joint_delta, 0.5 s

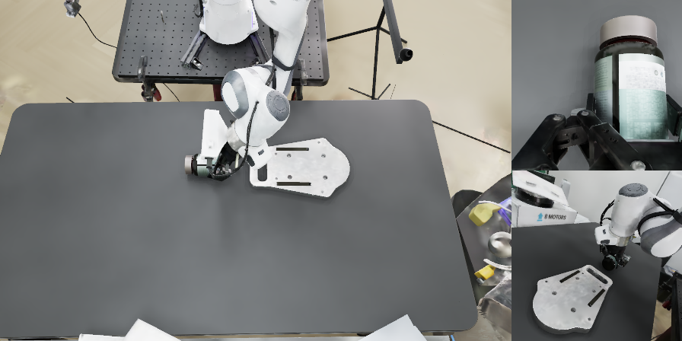R joints 47 40 -37 -136 -17 161 -59, 469 -40 29, 0 -51 -86, -100 1 -1, 64. Camera 1031 79 1109, -45 0 -89, 0 100 0

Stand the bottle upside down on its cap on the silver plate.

R450408521461499509421460
